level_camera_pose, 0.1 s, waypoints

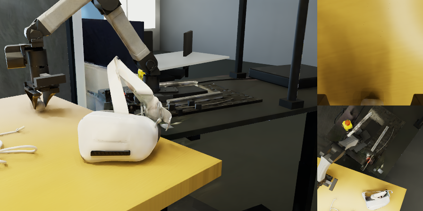R -407 329 1100, 2 100 1, -79 3 -62, 30. Camera 347, 0 29 96, 100 0 0
R398582525502600501421503438030

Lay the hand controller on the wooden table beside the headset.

R398583525501600501420502440000
